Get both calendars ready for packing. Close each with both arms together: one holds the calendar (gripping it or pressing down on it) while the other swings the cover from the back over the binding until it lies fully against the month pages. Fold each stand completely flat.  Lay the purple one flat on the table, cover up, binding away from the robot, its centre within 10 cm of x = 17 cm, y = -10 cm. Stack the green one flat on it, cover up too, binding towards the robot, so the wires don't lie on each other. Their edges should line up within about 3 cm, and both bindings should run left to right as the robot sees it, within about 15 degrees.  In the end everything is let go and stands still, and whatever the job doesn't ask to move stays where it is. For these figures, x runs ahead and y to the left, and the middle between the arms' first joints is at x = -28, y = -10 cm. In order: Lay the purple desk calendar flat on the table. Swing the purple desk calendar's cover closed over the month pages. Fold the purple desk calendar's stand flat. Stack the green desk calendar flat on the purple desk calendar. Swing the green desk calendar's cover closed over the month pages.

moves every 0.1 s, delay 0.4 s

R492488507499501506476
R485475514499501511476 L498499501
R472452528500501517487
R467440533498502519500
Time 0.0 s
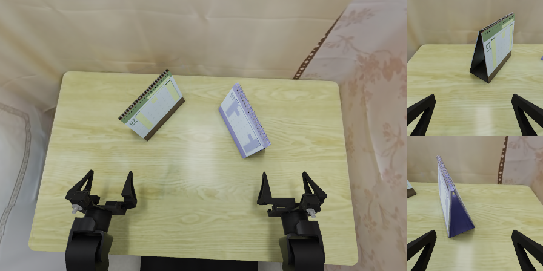C577 R551632258501534594600499500099e561646142 L440634259502536593600501497099e426646143

R468449536492498509500
R471466534485494498500e503479578
R482489531481493489500e521475567
R491504528480491483500
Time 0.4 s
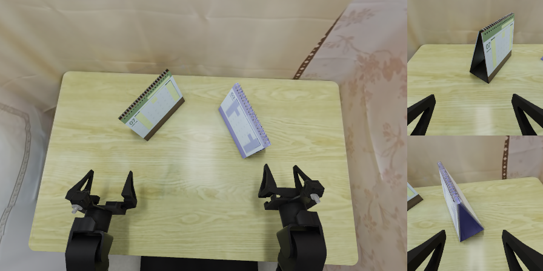C577 R547626264498543590599515495074e556646154 L440634259502536593600501497099e426646143

R495511525478491483500
R494510525478492483500
R496507527479492483500
R515515524475491471500e601351585
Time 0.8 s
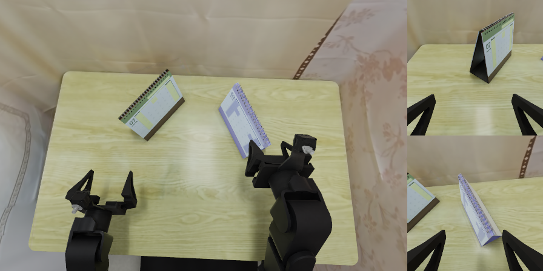C577 R536614275493562578599513499074e555638183 L440634259502536593600501497099e426646143

R518523525470493471500e550357573
R518522528470495470500e507373561
R520514532473496471500e478394549
R517505535478497476500
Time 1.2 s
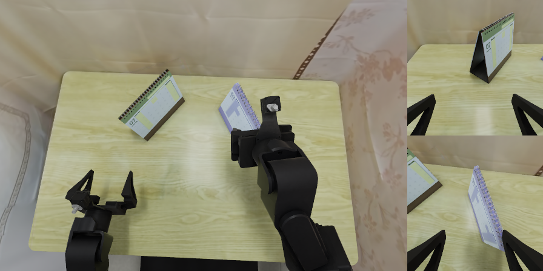C577 R527614283491580560599502514074e574615205 L440634259502536593600501497099e426646143

R505505526484498484500
R497506517489498489500
R503505509494500494500
R509498508499502497500e492489503
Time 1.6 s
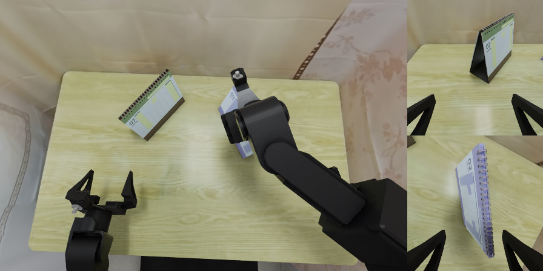C577 R529620291513596524593479531074e580573227 L440634259502536593600501497099e426646143

R505497504
R505497503
R504498503
R504498503
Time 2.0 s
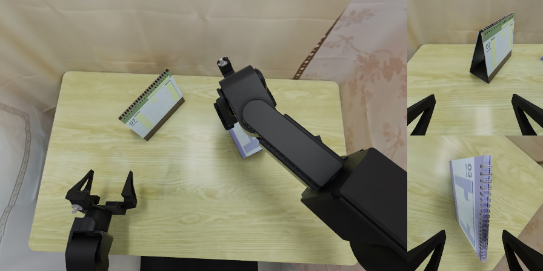C577 R527623296524596511589474538074e567562233 L440634259502536593600501497099e426646143

R502498502
R502498501
hold
hold
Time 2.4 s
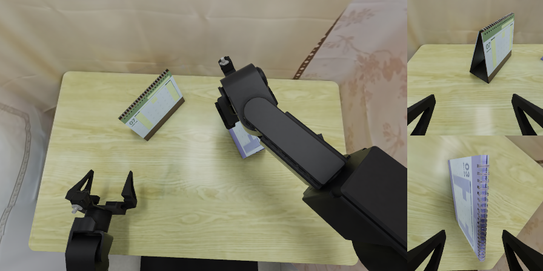C577 R528623296525596510589473538074e567560233 L440634259502536593600501497099e426646143

hold
R504514500501499500496
R508529500
R513542496
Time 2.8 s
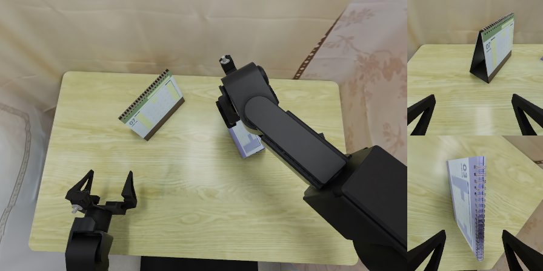C577 R528622296525596511588473538074e567560233 L440634259502536593600501497099e426646143

R519553492496500498500e501518499
R518542493496501498500e499510499
R516524496498502498500
R509512499499502500460
R506510496498501500460
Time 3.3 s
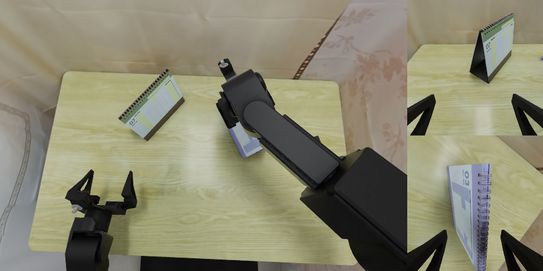C577 R529630298523596515588473540070e566563233 L440634259502536593600501497099e426646143

R506510496498501500460
R505510495498501500465
R506511495498501499472
R506511495498501499473
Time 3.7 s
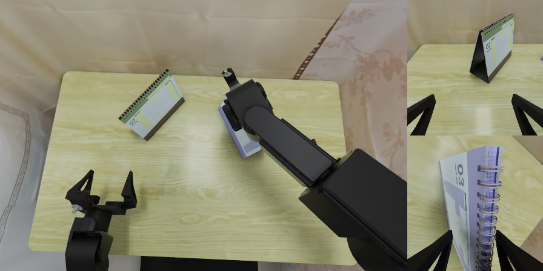C577 R532636298525596514587471540045e566564233 L440634259502536593600501497099e426646143

R505511495498501500473
R505504494 L502499497500503499460
R506496494 L503499495500505498460
R505472492e510474499 L504496488500512496469
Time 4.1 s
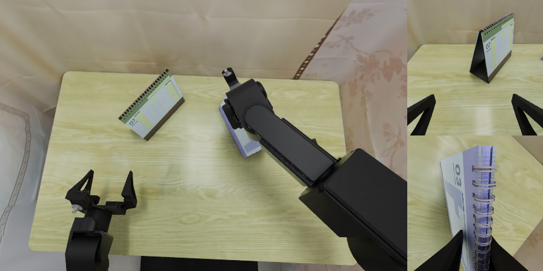C577 R531636298525596514587472540028e566564233 L440634259502536593600501497099e425646143

R504450490498499500490e515459497 L505497479499518494490
R491444483499488504490 L501498475499519496500
R476454472498481511475 L503498476499519495500
R470478457493477513488 L504497478499519495500
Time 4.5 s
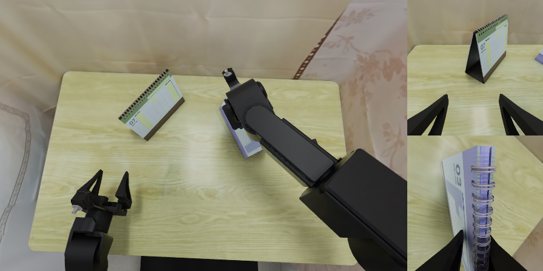C577 R532635296524596511588473539027e567563233 L443634259511536593599496489060e423645143

R469487454492475513489e521483490 L503498478499519495500
R469485455493476514489e517480491 L503501478499519495500
R476480458495476510489 L502505478497519495500
R477482458494478512490 L503505479497519495500
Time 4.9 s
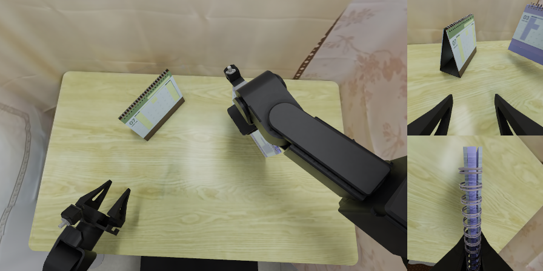C577 R530620288517598509583481553011e575552230 L448631249542533584591485460054e409640137

R475484457493478513490 L504505479497519495500
R472485455492477514490e507490496 L507505479497520494500
R473487455492477513490e502489498 L506505481497520495500
R479487456494477510490 L506503482497519494500
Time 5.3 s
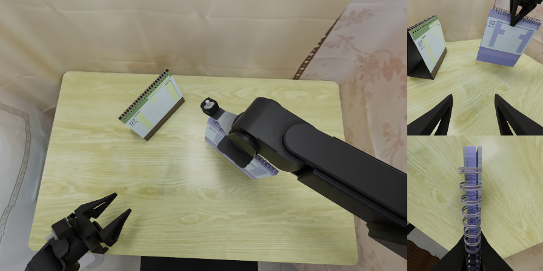C577 R519617271498600499563502578011e582547227 L451628240569527567572477435054e396633136

R476485457493478512490 L505500484499519494500
R474484456493478513490 L506501483498520494500
R473487455492478513490e492499504 L506502484498520495500
R477493459493481511490e489497505 L504502488499515497500
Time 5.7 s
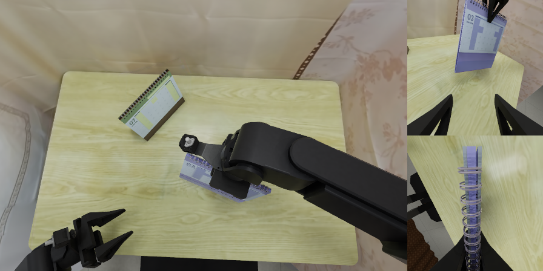C577 R509613254483597483534522592011e585546226 L456628229589519542546468417054e386627139

R482496467495484506490 L503503492498511497500
R489493481498491503490 L501502496498506499500
R492494491500496502490 L498503503
R495495494501497502490 L497500502
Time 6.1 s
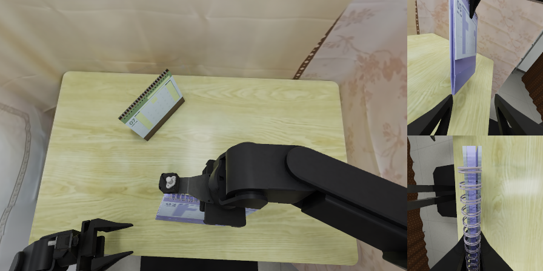C577 R501608239472591468503534594011e584546226 L459626221598510515517464408054e381622147

R495495494501497502490 L498500502
R495495494 L498500502
R495495494 L498500502
R496496496 L498500502
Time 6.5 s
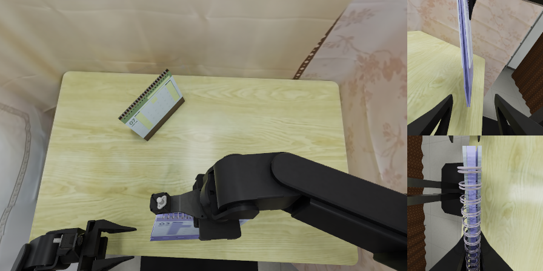C577 R499608234473589462493537593011e582546227 L460627218599508507509462408054e379620151

R497497498
R498498498
R498499499
hold
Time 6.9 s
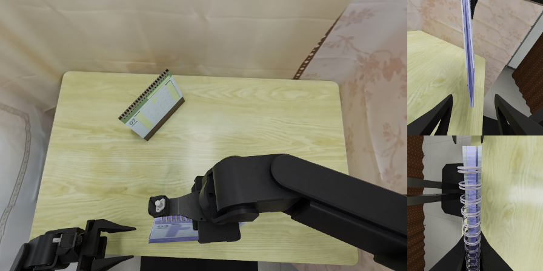C577 R498608233472588462492537592011e582546227 L460627219599508507509463408054e379620151

hold
hold
hold
L514504500500500499481
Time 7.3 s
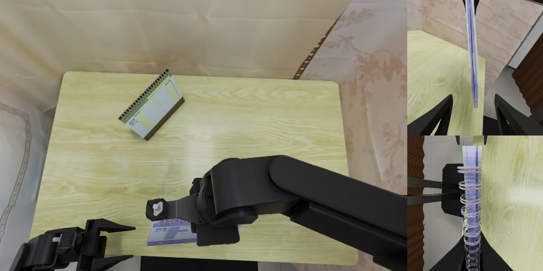C577 R497607233472588462490537592011e582546227 L460627219599508507509463408054e379620152

L528507499500500499481
L540508498501500498489
L543504495502501497500
L530500496501501497500
L518498497
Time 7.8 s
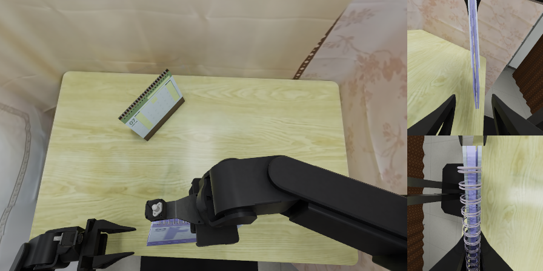C577 R497607233473588462490537592011e582546227 L461628220599509508511462408040e380621152

L509498498501501499466
L507498498501501500466
L506497499501500499479
L505497499501500499492
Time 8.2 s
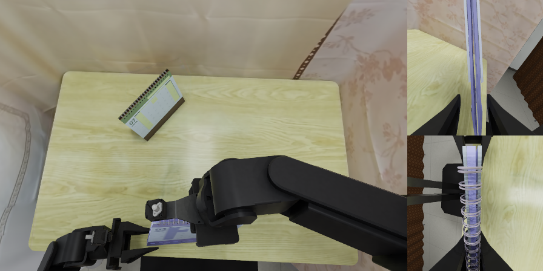C577 R497607233472588462490537592011e582546227 L473631219599508508510462408034e389629152

L505498499501500499492
L505498499501500499492
L504498499
L503497498
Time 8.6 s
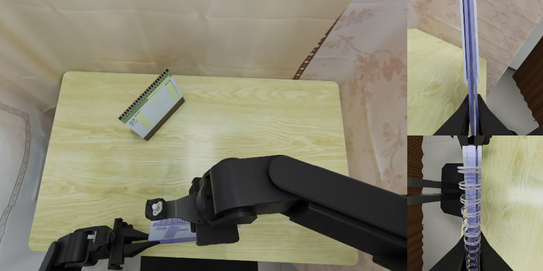C577 R497607233473589463490536593011e582546227 L474631219599508507510462408009e389629152

L503498498
L503498498
L503498498
L503498498
L503498498
L503498498
L503498498
L503498498
L503498498
L503498498
L503498498
R500500499499501500524 L503498498
R500500499499501500524 L503498498
R501501499499500499520 L502498498
R502502499 L498500499
R501502499 L497501500
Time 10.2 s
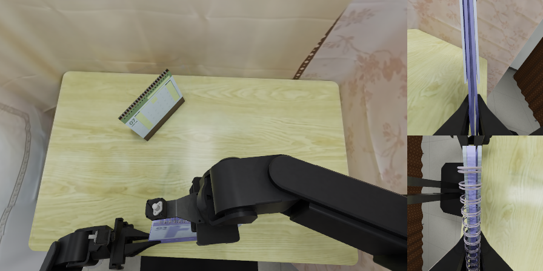C577 R497607233473589463490536593013e582546227 L474631219599508508510462408009e390629152

R501502499 L498501500
L498501500
R510485511502500505500 L497499499497499499492
R520470523505499510500 L496497497494497497492
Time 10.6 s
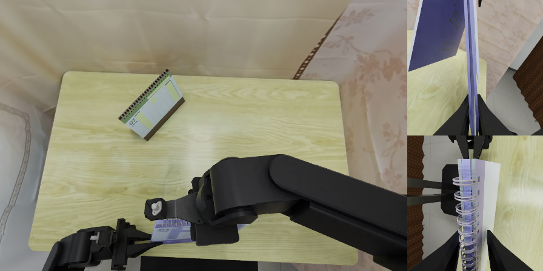C577 R497606233472588462490536593034e582546227 L475631219599507507509463408009e390630152

R518471534505502511500 L494495493489495494492
R514482541503504510500e508492495 L493495488486495492492
R504497534500502510480e496500502 L493493487486494492492
R502503533500502508480 L493492489486494492492
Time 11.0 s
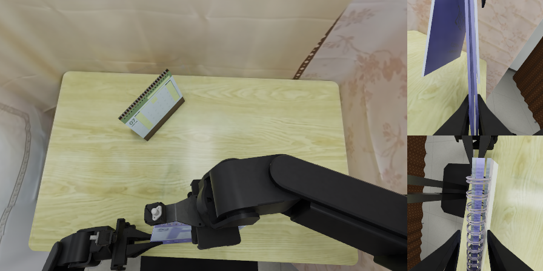C577 R498604232471587461484536592034e582546227 L475630219599506508510461409009e390630151

R499507529499502508490 L493490487487494491492
R497511527498502509500 L493491489487494492492
R498514525497502510500 L493491488486494491492
R497513526497504510500 L493490488486494491492
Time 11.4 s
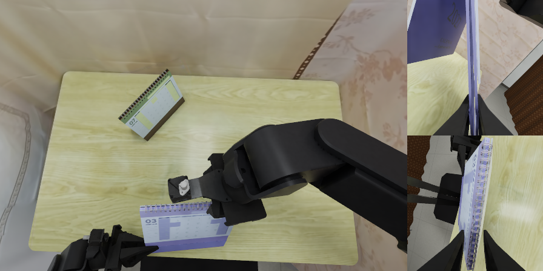C577 R502596244457583464478529593019e586544225 L473628216598497517512441420009e388628144

R497514527497505509500 L493489487487494492492
R498515526497504509500 L493489487487495492492
R496519523496505509500 L493488488487495491492
R494522520496506509500 L494489488487494492492
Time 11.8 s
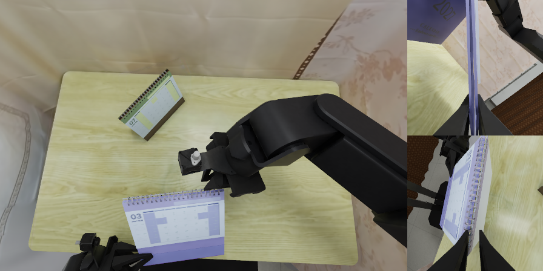C577 R500598252446575462472527592014e583550227 L470625213595489529510424436009e386626135

R490530511496506508500 L494489488487494492492
R486534503495506509500 L494488487487495491492
R485536493495506509500 L494488488487495491492
R486537488495506508500 L494488488487495492492
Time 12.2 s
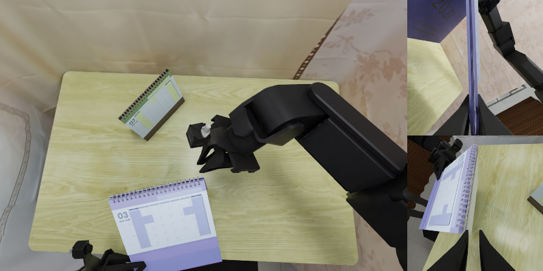C577 R498601260435566461471526592014e579558229 L468622210590485541505411455009e385623126

R488532482495506509500 L495488487488495492492
R489531476496505509500 L495487487488494492492
R495525474499506511500 L496489490491496493492
R504521477502508511500 L498490492495499496492
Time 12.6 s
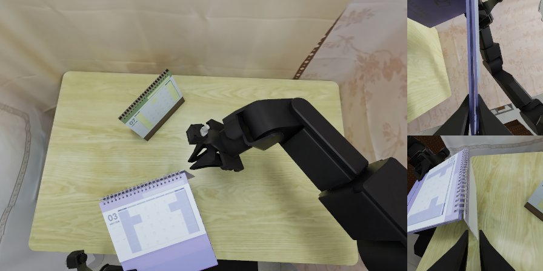C577 R492613261425556465475526593014e577573228 L465620207583484553496403476009e384619117

R503516477504509510500 L499494497
R493514477506508509500e514547464 L499494498
R474512483503503507500e488537482 L500496498
R463515496499501504500 L499497498
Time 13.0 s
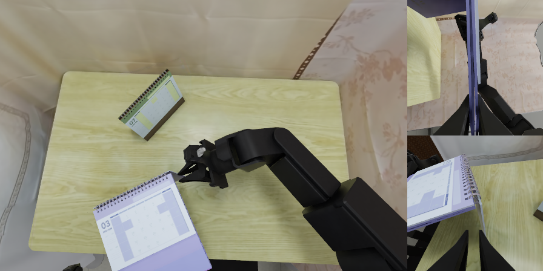C577 R486623254415544471480524595014e580590221 L463617203577486562488401493009e384614110

R461509520 L499497498
R472506540 L499498498e503501496
R484495554500503497500 L500498499e504502496
R486485554500504497500 L502498498
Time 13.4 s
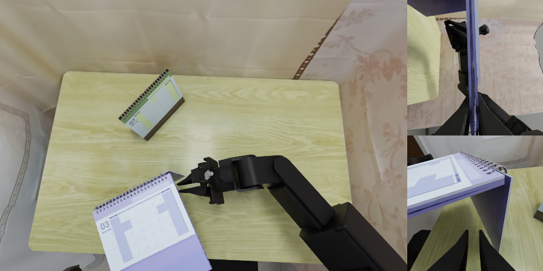C577 R482629248409537482487517598014e582604212 L463616203577486562487401494009e383614109

R485472538500503498500 L501498500
R485465528499503498500
R492459512
R495454503 L501503500
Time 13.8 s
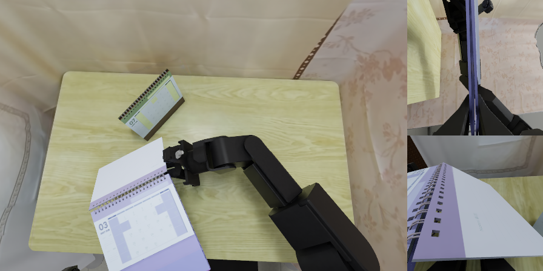C577 R469627260409535480485516598014e567601221 L462616203578486562488401493009e383613109

R501455482502498499500 L500502500
R508456471503498500500e529498494 L500502500
R518468460504498500500e538508487 L499502500
R521475453502498502500
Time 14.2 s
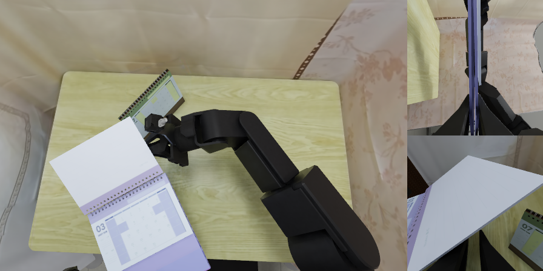C577 R463611270408536482489519598014e561591228 L462615203577485562487401493009e384614108

R525499447500497501500
R526514448 L499502501e505503497
R526529457 Le505503496
R525538464
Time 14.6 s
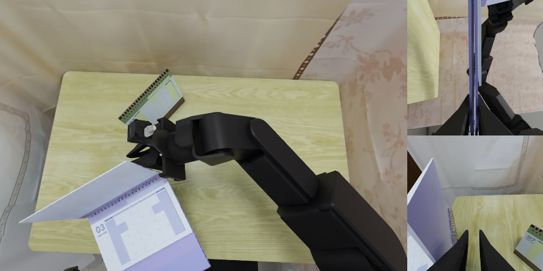C577 R465595260409537483489517598014e570589226 L463615202578485561487401493009e384614108

R518535479
R512528489
R507515498
R506511499e503509493
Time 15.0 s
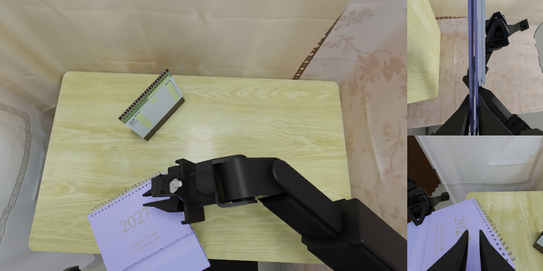C577 R473600243409536481486516598014e582596217 L463616202577486562487401494009e385615107

R506510500
R505509500
R504508500
R504508500 L500498500
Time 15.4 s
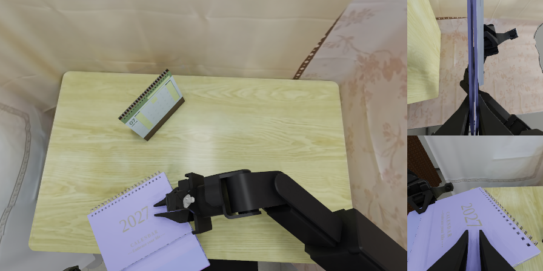C577 R476607239408535480485516598014e586601213 L462616203577486562487401494009e385615107

R504508500
R503507500
R503505500 L500498500
R503503501 L500498500
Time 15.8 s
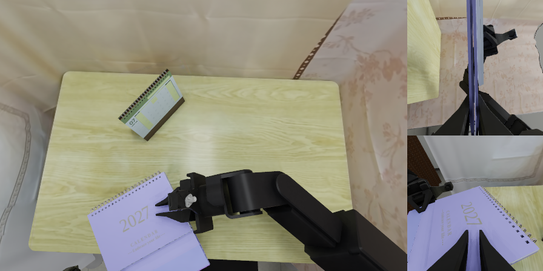C577 R476607239408535481486516598014e586602212 L462616203577486562487401494009e385615107

R502502501 L501498500
R501501501 L500498500
L500498500
hold
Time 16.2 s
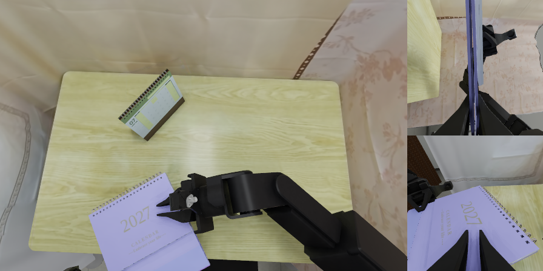C577 R477608239408535481486517598014e586603211 L462616202578487562487401495009e385614107

R501493501502500500500 L503504509500503502492
R501485503 L506510517499506505492
R502484508507501502500 L510519529499510509492
R501482512512501505500 L511527534497513512492
R503485516514501506500 L509533538496513513492
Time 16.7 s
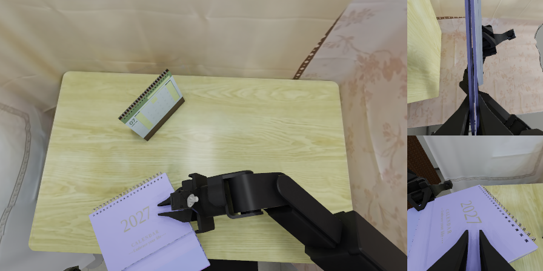C577 R477609239409536481487517598014e586602211 L463617202578487561487401495009e385615109

R504490518513502506500 L508534539496512514492e500515554
R505494520512503505500 L508534538495512514492e504514553
R505498520510503505500 L508532540495511512492
R504500519510503505500 L510532540495511512492
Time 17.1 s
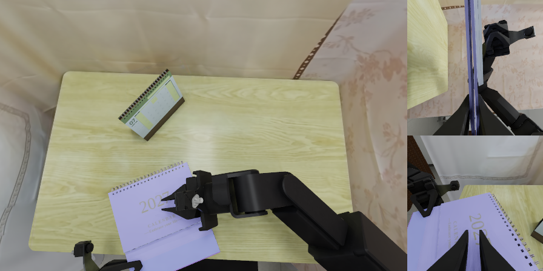C577 R479608242408537487488507599014e588602210 L467621213587496549497400496009e383620124

R503499519510503505500 L510533540495510512492
R502497518510502505500 L509540536495510511492
R501496518510502506500 L508546533495509510492
R497495514508501506500 L503544521495503507492
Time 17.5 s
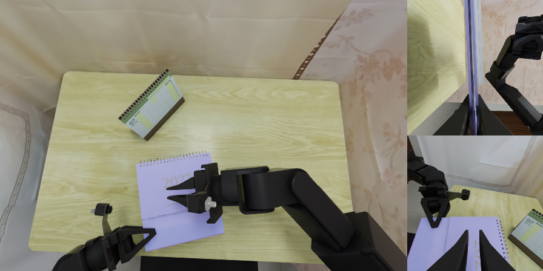C577 R482607248406534496491486599014e588604209 L472631226594513532515401498009e384625145

R495496509505501505500 L499539509495499503492
R493495504502500503500 L497530500496499501492
R493494502500499503500 L498528499495499502492
R492493500500499503500 L499521498496500502540
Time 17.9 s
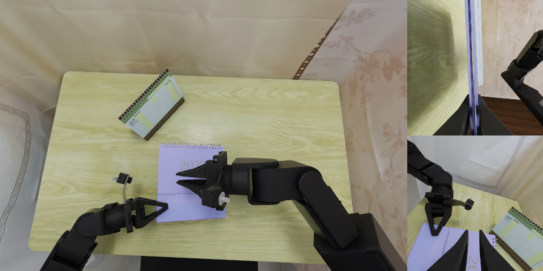C577 R486609255405530505496470595014e589606207 L476643238595526518528404496009e388626163

R492493501 L500515496496500501540e505505497
R492493500 L500513497496500501540e505504497
R492493500 L499512498496499501538
R494495500 L498512498496499502525
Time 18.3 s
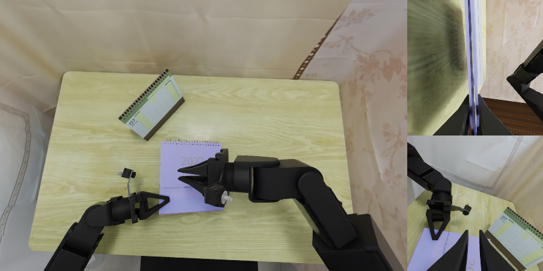C577 R487609257404528507497467594014e588608206 L475650241594527518528404496012e390627165

R498497502 L497513498496499502512
R500498502 L498511497497500501500
R499498501 L499508497
R499497500 L500504498
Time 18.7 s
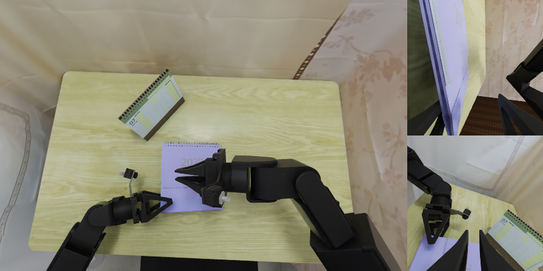C577 R485608256404527506496467594014e587608206 L476650240595527517528404496067e391628165

R499497500
hold
hold
hold
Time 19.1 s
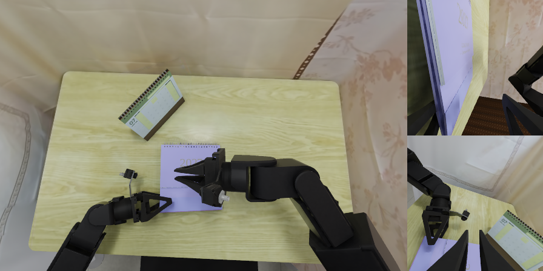C577 R485608257404527506497467594014e587608207 L475653240594528518529404498073e391628164

hold
L500502500500500507500
L500504500500500514500
L502497500502501515500
L499490505504501515500
L497490506505501515500
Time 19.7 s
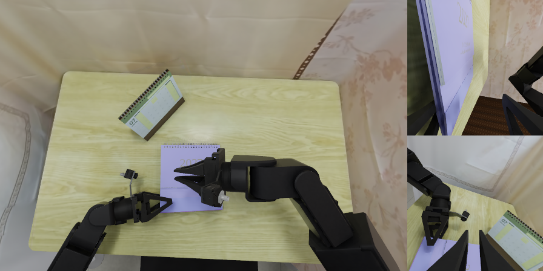C577 R485608257404527506497467594014e587608207 L475654240594531517531405500073e391628165

L498492504504502516500
L485488503503502509500
L472482505504502502500
L470471516504501507500
